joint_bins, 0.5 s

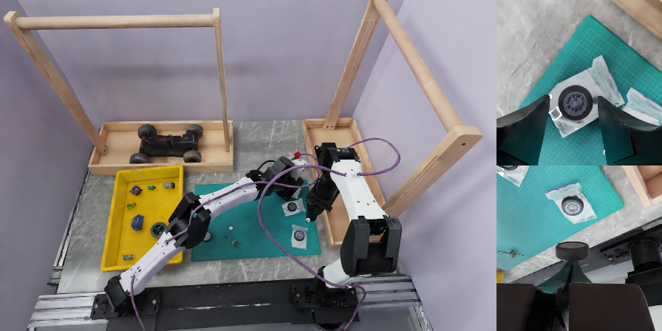R joints -1 87 73 -81 -3 39, 211 -276 144, -8 7 -99, -63 -78 0, 1. L joints -56 153 135 -26 -2 -3, 381 -234 27, 44 -57 -69, -79 -62 1, 54. Camera -156 -49 972, 57 -3 -82, -5 -100 1

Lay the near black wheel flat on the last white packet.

128 128 128 128 128 128 0 128 128 126 129 128 128 160
